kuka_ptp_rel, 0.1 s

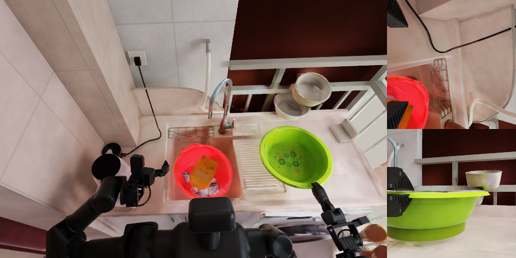R joints 64 -20 -72 -108 -154 55 6, 248 -535 353, 98 20 0, 0 0 -100, 5. L joints 7 77 48 -150 155 45 75, 368 228 447, 79 -14 -60, -17 -99 1, 108. Camera -87 44 1366, 56 -1 -83, -3 -100 -2

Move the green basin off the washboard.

R: PTP_REL {A1 -0.39, A2 -0.04, A3 -0.48, A4 1.20, A5 -0.04, A6 -1.94, A7 -0.30}
R: GRIP(0.0)
